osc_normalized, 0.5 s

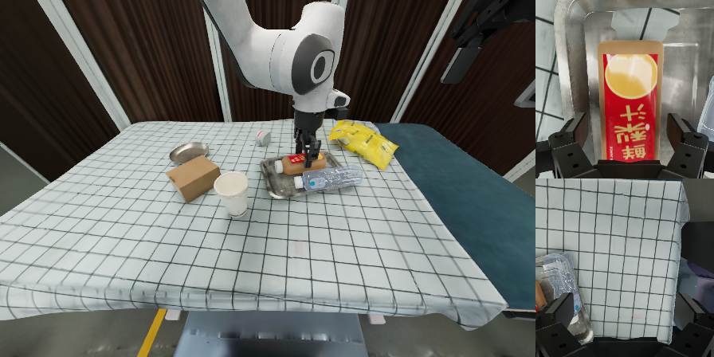R 323 -243 301, -2 0 -100, -100 -1 2, 85. L 544 -98 47, 1 -1 -100, -97 -24 -1, 68. Camera 105 -11 357, 74 4 -67, 4 -100 -2

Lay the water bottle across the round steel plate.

[0.000, 0.000, 0.000, 0.000, 0.000, 0.000, -1.00, -0.198, -0.229, 0.188, -0.173, 0.400, -0.191, -0.59]
